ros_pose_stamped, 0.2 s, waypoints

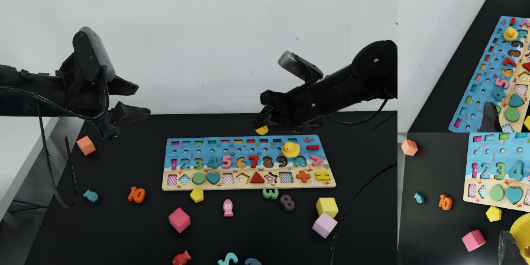R 415 -81 237, 29 58 -76, 9 -81 -59, 27. L 395 151 329, 47 -69 -55, -88 -40 -26, 49. Camera 26 40 642, 68 2 -73, -3 -100 -5
right_pose: {position: {x: 0.4146, y: -0.0806, z: 0.2370}, orientation: {x: -0.938, y: 0.005, z: -0.153, w: 0.311}}
right_gripper: {position: 0.0266}
left_pose: {position: {x: 0.3949, y: 0.1514, z: 0.3290}, orientation: {x: 0.704, y: -0.528, z: 0.449, w: 0.152}}
left_gripper: {position: 0.0486}

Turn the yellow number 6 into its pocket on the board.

right_pose: {position: {x: 0.4358, y: -0.0771, z: 0.2039}, orientation: {x: -0.954, y: 0.012, z: -0.148, w: 0.261}}
right_gripper: {position: 0.0000}
left_pose: {position: {x: 0.3952, y: 0.1586, z: 0.3252}, orientation: {x: 0.710, y: -0.520, z: 0.449, w: 0.153}}
left_gripper: {position: 0.0492}
